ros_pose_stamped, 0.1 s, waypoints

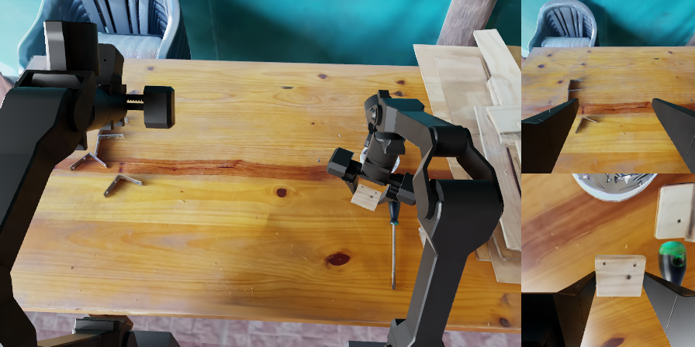R 369 -219 25, -1 0 -100, -42 -91 0, 49. L 357 233 286, 76 1 -64, 0 -100 -1, 86. Camera -115 -11 739, 60 3 -80, 5 -100 0
right_pose: {position: {x: 0.3689, y: -0.2192, z: 0.0246}, orientation: {x: 0.977, y: -0.215, z: -0.003, w: 0.001}}
right_gripper: {position: 0.0492}
left_pose: {position: {x: 0.3571, y: 0.2325, z: 0.2860}, orientation: {x: -0.907, y: 0.002, z: -0.422, w: 0.006}}
left_gripper: {position: 0.0859}

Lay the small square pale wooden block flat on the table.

right_pose: {position: {x: 0.3690, y: -0.2192, z: 0.0328}, orientation: {x: 0.978, y: -0.209, z: -0.002, w: 0.002}}
right_gripper: {position: 0.0421}
left_pose: {position: {x: 0.3571, y: 0.2325, z: 0.2861}, orientation: {x: -0.907, y: 0.002, z: -0.422, w: 0.006}}
left_gripper: {position: 0.0860}
